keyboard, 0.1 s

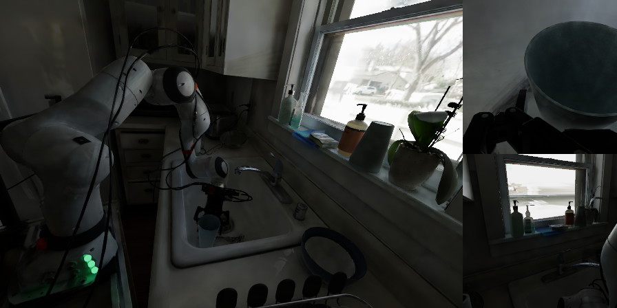R -22 627 556, -7 52 -85, -100 -2 7, 87. Camera 506, 5 42 91, 99 -11 0

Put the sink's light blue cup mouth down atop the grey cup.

-
